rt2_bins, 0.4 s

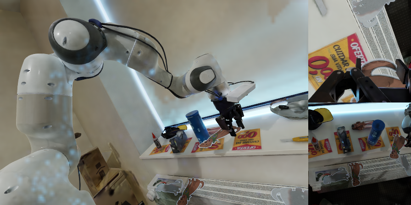R 581 -226 112, 0 -1 -100, -95 30 -1, 57. Camera 44 -459 400, 64 77 -4, 67 -59 -45

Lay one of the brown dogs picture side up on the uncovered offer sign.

0 201 124 113 127 128 180 204
